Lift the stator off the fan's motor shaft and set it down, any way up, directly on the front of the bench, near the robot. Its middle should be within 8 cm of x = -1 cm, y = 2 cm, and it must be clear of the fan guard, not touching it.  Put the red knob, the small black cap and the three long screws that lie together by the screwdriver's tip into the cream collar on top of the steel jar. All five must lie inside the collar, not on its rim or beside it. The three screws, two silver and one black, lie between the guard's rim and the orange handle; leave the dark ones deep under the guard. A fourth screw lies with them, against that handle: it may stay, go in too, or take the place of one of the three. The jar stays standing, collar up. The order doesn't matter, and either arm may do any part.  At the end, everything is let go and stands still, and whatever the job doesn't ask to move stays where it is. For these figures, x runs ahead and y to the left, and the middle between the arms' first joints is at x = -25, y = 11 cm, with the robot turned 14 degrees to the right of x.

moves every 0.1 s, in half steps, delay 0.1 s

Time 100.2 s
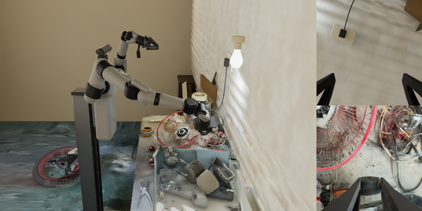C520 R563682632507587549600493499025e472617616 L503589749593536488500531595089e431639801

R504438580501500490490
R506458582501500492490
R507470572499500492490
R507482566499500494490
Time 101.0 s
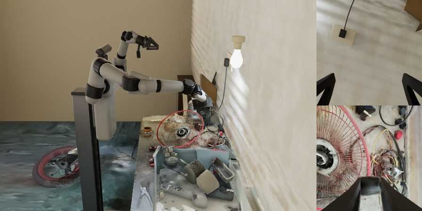C520 R564667661514585550599484500025e470608617 L503589749593536488500531595089e431639801

R505492572500500496490
R508486578501498494490
R506488578501498494490
R506492578501498494490
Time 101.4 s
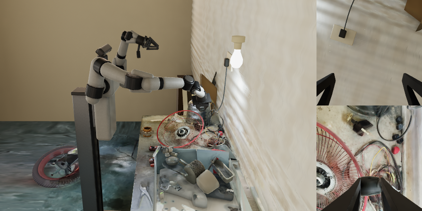C520 R565666675516585550598481501025e473608621 L503589749593536488500531595089e431639801

R504492578
R504490578502500496490
R504488578501500494490
R506488578501498494490
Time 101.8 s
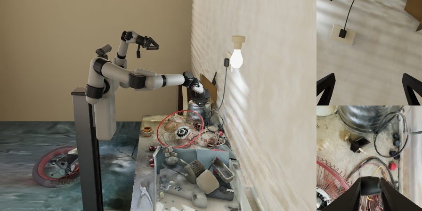C520 R566664690518584550598478501025e476608627 L503589749593536488500531595089e431639801

R506488578501498494490
R506488578501498494490
R510486573501500494490
R510486575501500494490e520512542
